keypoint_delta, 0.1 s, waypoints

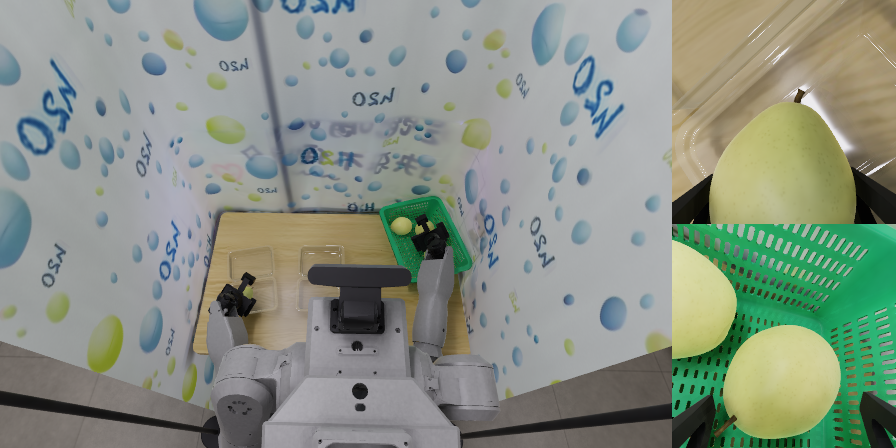R 358 1274 751, 2 65 76, 88 -37 30, 89. L -354 1289 480, 2 89 46, 85 22 -47, 75. Camera 1343, 0 85 53, 100 1 0

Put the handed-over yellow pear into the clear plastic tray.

R500517518496503495503499501 L499510500510502497488493509
